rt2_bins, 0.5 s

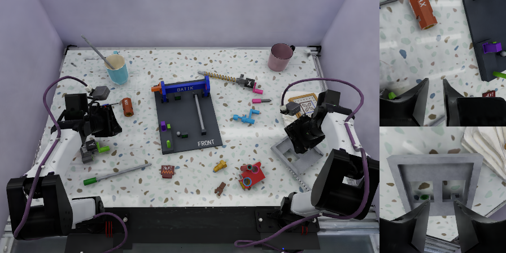R 237 -376 64, 24 12 -96, 56 -82 4, 42. L 297 263 90, 59 -33 -73, -14 -94 31, 22. Camera -168 10 949, 48 0 -88, -1 -100 0

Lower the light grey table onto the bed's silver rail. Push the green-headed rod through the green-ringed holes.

0 129 128 128 127 129 128 130 128 128 128 128 128 129 192
